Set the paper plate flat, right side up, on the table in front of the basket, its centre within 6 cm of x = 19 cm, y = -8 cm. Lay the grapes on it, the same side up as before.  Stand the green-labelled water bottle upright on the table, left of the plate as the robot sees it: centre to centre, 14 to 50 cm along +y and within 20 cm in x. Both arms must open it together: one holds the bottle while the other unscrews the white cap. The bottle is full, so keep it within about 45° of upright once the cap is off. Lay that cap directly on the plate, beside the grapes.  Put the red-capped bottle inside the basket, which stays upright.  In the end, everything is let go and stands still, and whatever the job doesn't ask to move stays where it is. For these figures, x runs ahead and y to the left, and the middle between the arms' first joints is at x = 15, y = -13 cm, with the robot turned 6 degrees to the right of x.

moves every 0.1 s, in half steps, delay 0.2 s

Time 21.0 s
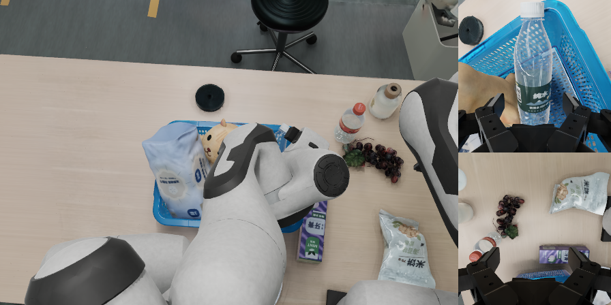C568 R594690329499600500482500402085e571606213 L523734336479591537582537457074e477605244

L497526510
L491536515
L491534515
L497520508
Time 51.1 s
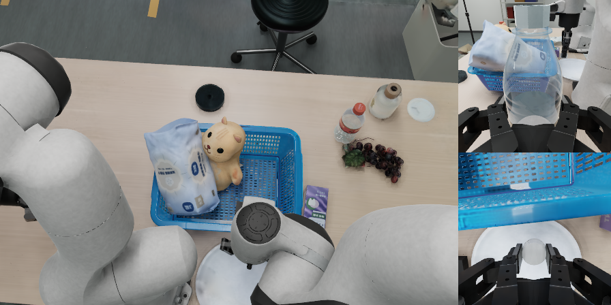C568 R512749286500600500598500482029e575597253 L417723318594534502502500400055e429610307

R498532496 L500534500
R498528498 L502528498
R498518498 L500518500
R500512498 L498512498
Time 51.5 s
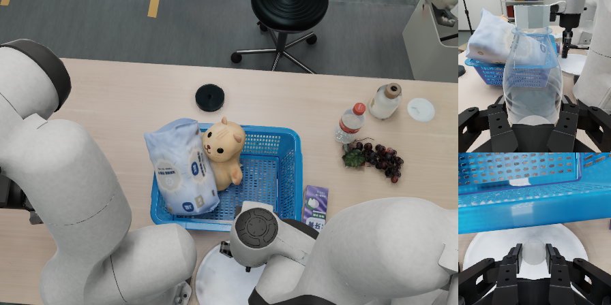C568 R512754286500600500598500482029e566598256 L417729318594534502502500400055e427613311

R500512498 L498514498
R498512498 L500516500
R500514498 L500516500
R500514498 L500516500
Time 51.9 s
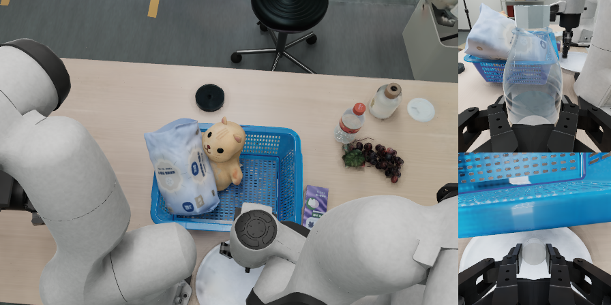C568 R511758286500600500598500482029e561599258 L416732318594534502502500400055e426615313

R500508498 L500510498
R498504498 L500504498
hold
hold
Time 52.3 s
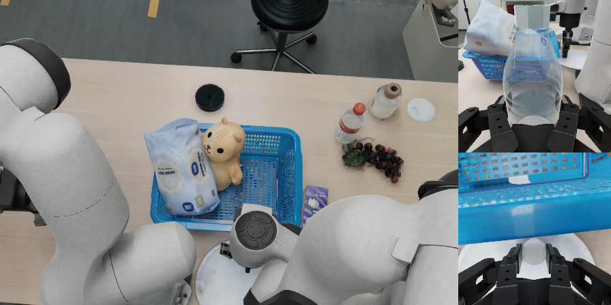C568 R511760286500600500598500482029e557600259 L416735318594534502502500400055e425617315

hold
hold
hold
hold
R500500498500498500522 L500500498498500500530
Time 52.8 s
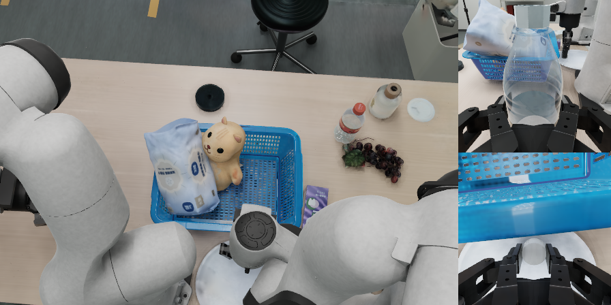C568 R511760286500600500598500482029e557600259 L416735318594534502502500400055e425617315

R500500500500498500522 L500500500498500500530
R500498500500500500522 L500500500500500500530
R500498500500500500514 L500502500500500500523
R500498500500500500506 L498506498500500502515
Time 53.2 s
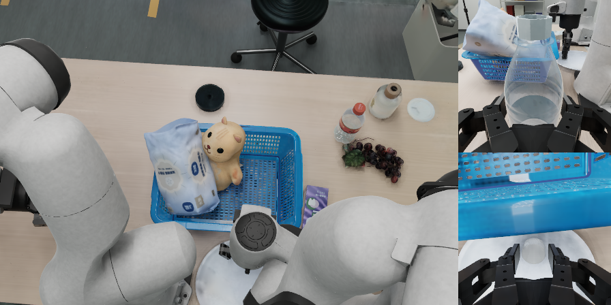C568 R511760285500600500598500483041e557600259 L417734318594533502502500400066e425617315

L500504498500500502506
R502478502 L490500501
R504458504 L480494499
R506436504 L468490500
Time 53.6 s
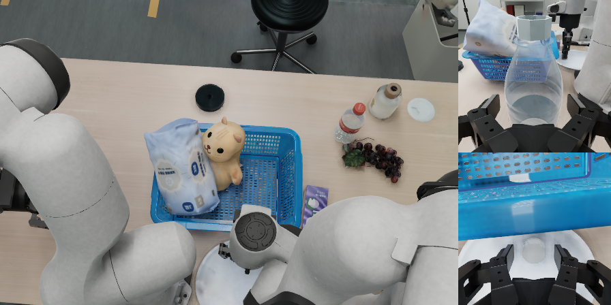C568 R511760285500600500598500483051e559600259 L416734318594534502502500400085e425617315

R508430503 L464488499
R508436503 L468492500
R508436503 L470488500
R510434505 L470482500
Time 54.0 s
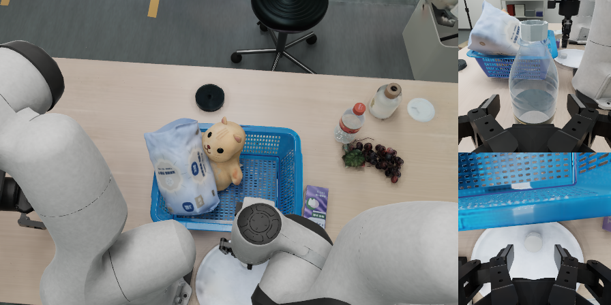C568 R512747286499600500598501483051e577597252 L410733318594534502502500400085e423617314

R508438505 L470480498
R511436509 L474480498
R513436513 L478478500
R513438515 L480478501
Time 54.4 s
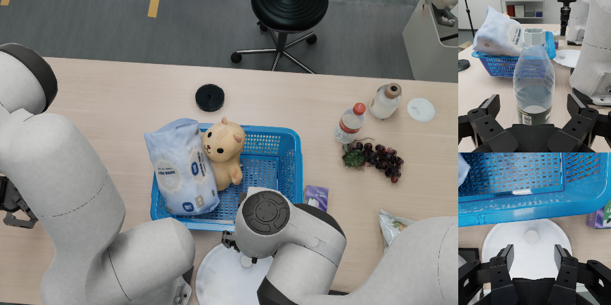C568 R513735287499600500598501482051e593598245 L405730318594534502502500400085e421618314

R515438515500500498505 L482476501
R515444515500500498505 L488478499
R513442517 L490480499
R511464511 L492486499
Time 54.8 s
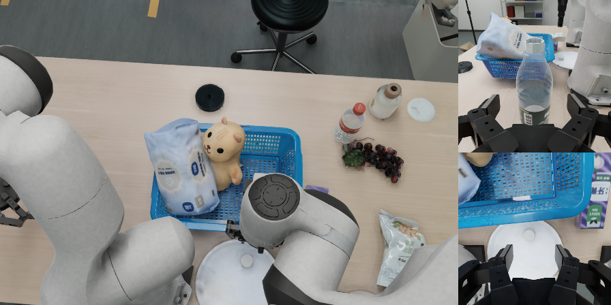C568 R516722290500600500598500482055e607603238 L401725318594534502502500400085e420617312

R508476505 L494488498
R506478506 L496490500
R507468510 L494488500
R507474508e520510501 L494490500
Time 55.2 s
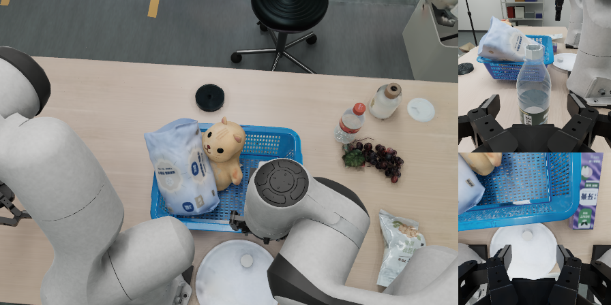C568 R517715292500600500598500482056e612605235 L399723318594534502502500400085e420617311

R506484506e514506505 L494492498
R504486504 L496494500
R504484504 L496492500
R504484504 L498492500
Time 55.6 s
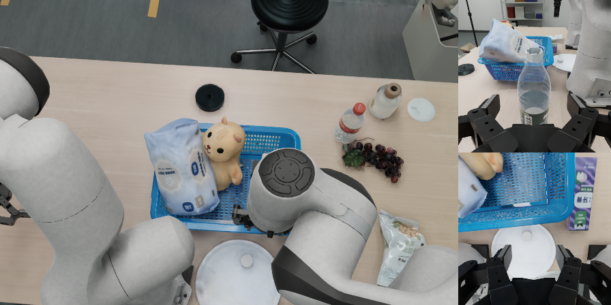C568 R519709294500600500598500482056e615607234 L398721318594534502502500400085e420616310

R504486504 L498492498
R502488504 L498496498
R502494502 L498498498
hold
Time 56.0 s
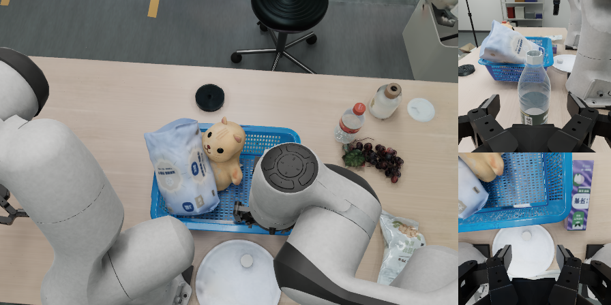C568 R519707295500600500598500482056e616608234 L398720318594534502502500400085e420616310

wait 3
R502500506e498498498
R506498524500502500500e483494493
R511494549502506500500e465484488
R515494575502508498500e441474488
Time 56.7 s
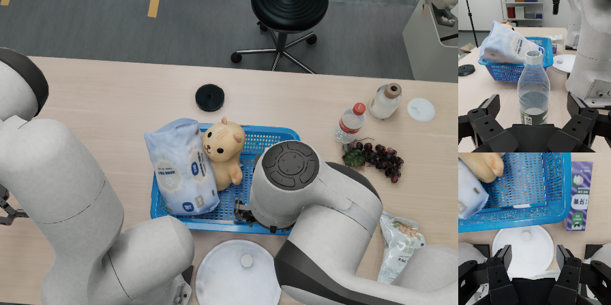C568 R519706295500600500598500482056e617608234 L398720318594534502502500400085e420616310

R522494593502510498500e423468491
R533496606500512498500e412466500
R550498619500514498500e409470510
R563502624500514498500e407472524
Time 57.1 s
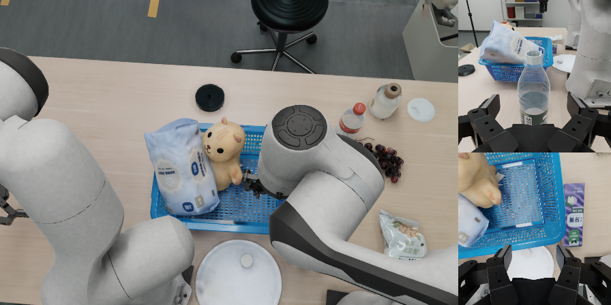C568 R524705312501600502597500475056e605604232 L398720318594534502502500400085e420616310

R575508625500514498500e411476540
R589512622498512500500e420480554
R600518617498512500500e432486567
R608522609498512500500e447492574
